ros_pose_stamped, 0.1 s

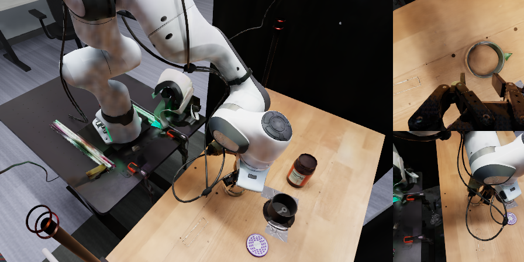R 511 68 90, -19 7 -98, 34 94 0, 49. Camera 664 -313 762, -44 51 -74, 76 65 0
pose: {position: {x: 0.5108, y: 0.0678, z: 0.0896}, orientation: {x: -0.171, y: -0.980, z: -0.019, w: 0.100}}
gripper: {position: 0.0493}

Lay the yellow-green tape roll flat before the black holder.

pose: {position: {x: 0.5367, y: 0.0830, z: 0.1734}, orientation: {x: -0.176, y: -0.984, z: -0.005, w: 0.033}}
gripper: {position: 0.0878}
